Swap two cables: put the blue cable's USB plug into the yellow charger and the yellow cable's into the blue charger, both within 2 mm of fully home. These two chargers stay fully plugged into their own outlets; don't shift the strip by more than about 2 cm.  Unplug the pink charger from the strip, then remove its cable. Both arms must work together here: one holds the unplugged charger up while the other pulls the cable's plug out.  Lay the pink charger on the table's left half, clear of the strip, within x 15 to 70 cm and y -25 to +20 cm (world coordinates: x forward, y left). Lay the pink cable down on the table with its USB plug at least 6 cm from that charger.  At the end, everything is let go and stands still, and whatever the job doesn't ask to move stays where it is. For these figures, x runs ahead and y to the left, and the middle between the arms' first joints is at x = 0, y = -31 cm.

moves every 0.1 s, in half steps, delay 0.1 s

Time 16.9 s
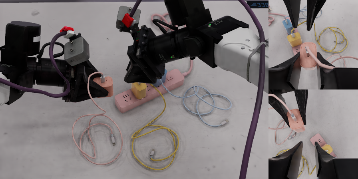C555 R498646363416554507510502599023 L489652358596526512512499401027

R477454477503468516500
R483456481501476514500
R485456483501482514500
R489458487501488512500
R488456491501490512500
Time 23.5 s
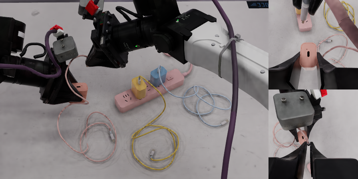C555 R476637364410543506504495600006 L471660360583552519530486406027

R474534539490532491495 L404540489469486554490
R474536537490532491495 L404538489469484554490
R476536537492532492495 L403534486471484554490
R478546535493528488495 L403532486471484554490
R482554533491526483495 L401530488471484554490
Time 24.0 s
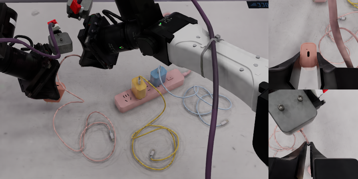C555 R472643369415549517519499598006 L456663362563576519544485411027

R486570527491520475495 L398528490471484554490
R495592516488514467495 L399528488469484554490
R506610504484510461495 L397524486469484554490
R512620499484508457495 L397522486469482554490
R516622495485506455495 L399520484469482554490
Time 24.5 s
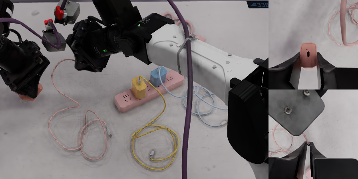C555 R468654373423561521526500596006 L441666364536592514556490418027

R518618495487504453495 L399520484469480556490
R518610495489504455495 L407526483467480554490
R520608493489502455495 L413532481467482554490
R523594489490502465495 L431548476463486550490
R523578489493502474495 L447556473463490546490
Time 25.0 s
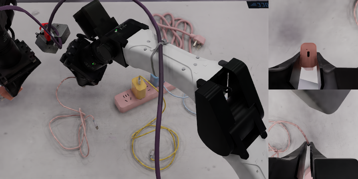C555 R468671374438577517528501596006 L427670366508600505566498424027

R523562487495502482495 L463554474466494538490
R517550491497502488495 L473546474472498530490
R515552491497502490495 L485534479479500525490
R515556491497502490495 L489524481483502519490
R513556491496502492495 L491520483485502517490
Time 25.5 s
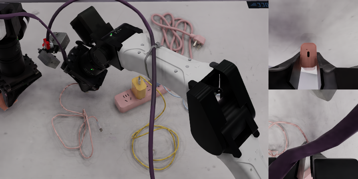C555 R469677374443581516528500596006 L422680365492599491569499427027

R510548493496502492495 L491514485485500513490
R510544493496500492495 L493514486487500511490
R508538492496500492495 L495516486489502509490
R508536492498500494495 L495518484490502507490
R508536492498502494495 L495522484490502507490
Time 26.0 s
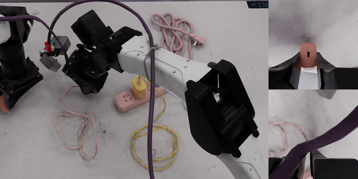C555 R470679373444581516528501596006 L421682365489599489569499428027

R508532492498502494495 L495522482490502507490
R508528492498502494495 L495520480488502507490
R504518496 L495518476488502507490
R502512498 L495518476486502507490
R504510498 L495518474486502507490
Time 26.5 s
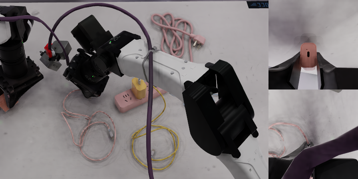C555 R470682372446582516528500596006 L421683366489599490569501428027

R502506500 L495518474486502507490
L495516476488502507490
L497508480490502505490
L497500486494502504490
L497500490
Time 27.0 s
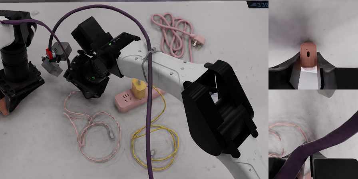C555 R470683372446583516528500596006 L421685364486598487568500427027

L498500492
L500498496
hold
hold
hold
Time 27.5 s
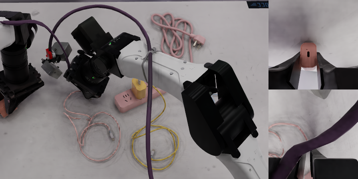C555 R470683372446583516528500596006 L421685362485598485568499427027

hold
R502500500498500500519 L500498502500500500519
R502500500498500500519 L500496502500500500519
R502486500500500504517 L500482502502500496518
R504466502502500508500 L502470504506500494500
R508424506505500518500 L502434508515500487500
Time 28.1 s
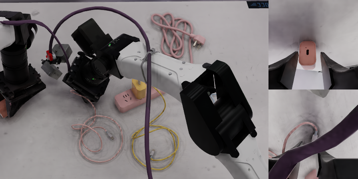C555 R471685372447583515528501596024 L421685362485598483568498427045

R510386507509498527500 L501398510523500481500
R511336511512498539500 L517376515533494476500
R505338518516500539500 L515390519531496480500
R503316524519500545500 L525398523533492480500
R507332520517500545500 L537430522531486484500
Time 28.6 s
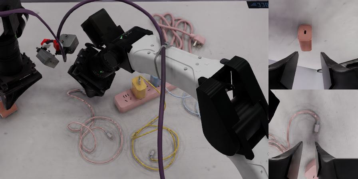C555 R474674372440578516528502596024 L422673361492599492569499427045

R513348513514498543500 L551446521531480486500
R521354511514498541500 L559450521535474488500
R543374516512492539500 L571454524539472488500
R561392517512486537500 L575460526541470488500
R577410516512482533500 L572464530541470486500
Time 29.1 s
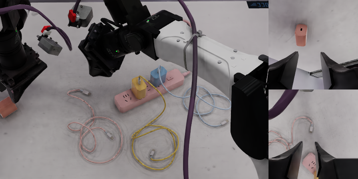C555 R478656375427565520529504596024 L430666361496600502576504435045

R585426517512480529500 L570464534541468488500
R583434513514476529500 L568462536541468488500
R582438507516472529500 L568462536543468488500
R554440499517476525500 L548466533537474490500
R556440497517476523500 L544462535537474492500
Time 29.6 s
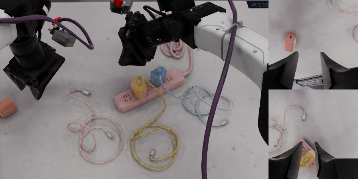C555 R496653381419557515523508597024 L442664362498599515585509448045

R560440495517474523500 L546460539539472492500
R576444494515472523500 L554458537541470492500
R565448490511478519500 L546462533537478492500
R569452490511480519500 L546456535539476492500
R565452488511476521500 L546456537541472492500
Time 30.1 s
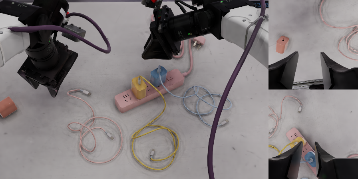C555 R510652385414549511515506599024 L451663363497597525591513460045

R575452490511474523500 L554454537542470492500
R559452491509478521500 L546458535539476492500
R562476498507476520500 L548454537539474490495
R559504489501470520500 L548452539543470490495
R559518487499468520500 L552450539543468490500
